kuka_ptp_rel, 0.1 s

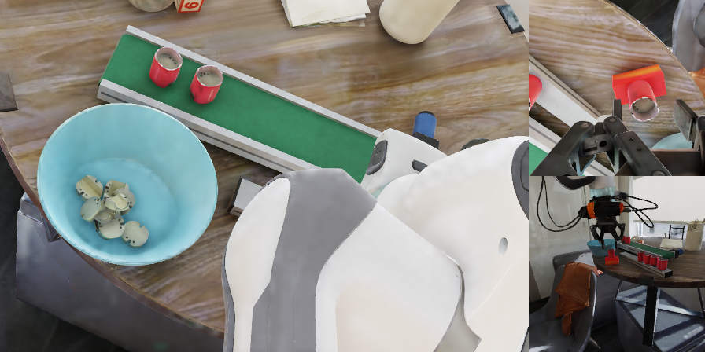R joints -7 -6 -24 -121 8 122 -58, 489 -262 80, 16 7 -98, -41 91 0, 54. Camera 298 0 711, 40 -34 -85, -14 -94 31

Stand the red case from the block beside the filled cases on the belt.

PTP_REL {A1 0.05, A2 0.31, A3 -0.22, A4 -0.28, A5 0.69, A6 0.66, A7 -0.64}
GRIP(53.6)
